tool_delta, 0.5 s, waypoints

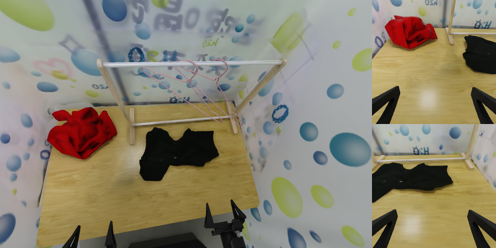R 231 648 -44, -10 34 94, 99 1 10, 99. L -216 660 -109, -9 36 93, 99 -3 11, 100. Base. Camera 794, 13 90 41, 99 -15 0

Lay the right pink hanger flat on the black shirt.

L500500500 B511509500
